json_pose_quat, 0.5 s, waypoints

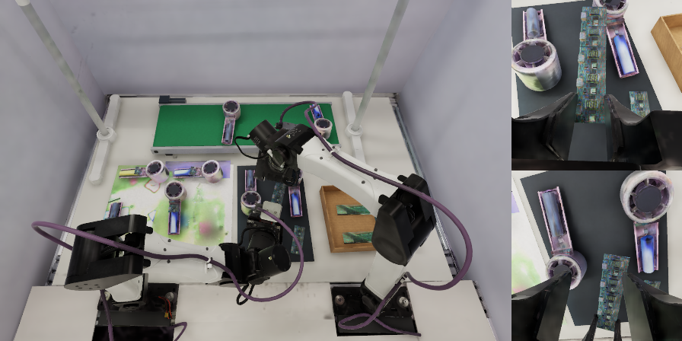R 298 -48 132, 42 -1 -91, -16 -98 -6, 54. L 185 -40 90, 91 -26 -32, -24 -97 11, 27. Camera -113 9 851, 52 0 -86, 2 -100 2
{"right": {"position": [0.298, -0.048, 0.132], "rotation": [0.014, -0.972, 0.087, -0.216], "gripper": 0.054}, "left": {"position": [0.185, -0.040, 0.090], "rotation": [0.113, 0.808, -0.066, 0.574], "gripper": 0.027}}

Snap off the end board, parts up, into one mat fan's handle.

{"right": {"position": [0.299, -0.054, 0.135], "rotation": [-0.036, -0.969, 0.100, -0.221]}, "left": {"position": [0.184, -0.029, 0.088], "rotation": [0.055, 0.800, -0.086, 0.591], "gripper": 0.000}}
